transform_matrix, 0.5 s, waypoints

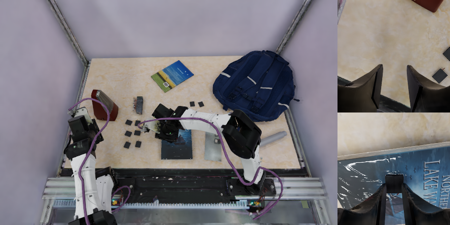R 218 49 40, 4 32 -95, 99 -11 0, 21. L 193 386 129, 62 29 -73, 42 -91 0, 36. Camera -156 21 970, 49 3 -87, 1 -100 -3
right matrix: 0.099 0.994 0.036 0.218 0.940 -0.105 0.325 0.049 0.327 0.002 -0.945 0.040; gripper: 0.021
left matrix: 0.665 0.419 0.618 0.193 0.304 -0.908 0.289 0.386 0.683 -0.004 -0.731 0.129; gripper: 0.036

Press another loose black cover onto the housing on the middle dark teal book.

right matrix: 0.101 0.995 0.001 0.215 0.957 -0.097 0.273 0.045 0.272 -0.027 -0.962 0.018; gripper: 0.034
left matrix: 0.664 0.419 0.619 0.193 0.304 -0.908 0.289 0.386 0.683 -0.004 -0.730 0.129
